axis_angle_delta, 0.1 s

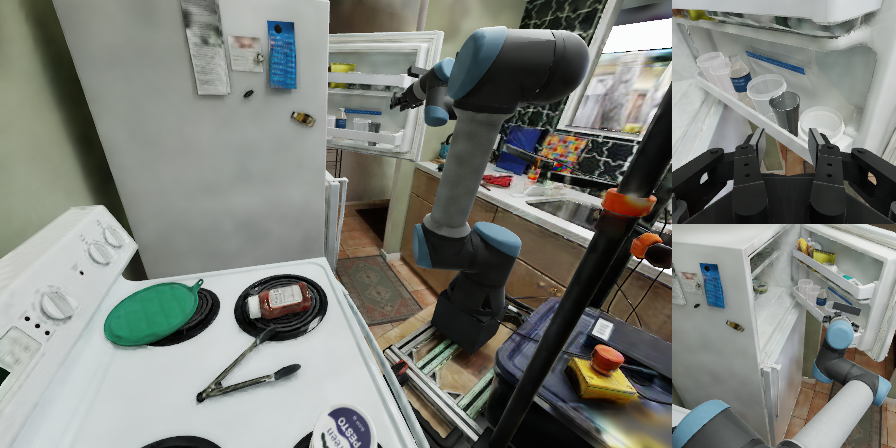R 596 -204 481, 87 -24 -43, -31 -94 -12, 39. Camera -249 710 531, 72 -54 -45, -57 -82 6

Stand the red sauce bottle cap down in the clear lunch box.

position: -2.8 4.0 3.4; rotation: 0.88 0.14 -0.45 10.0; gripper: 8.0
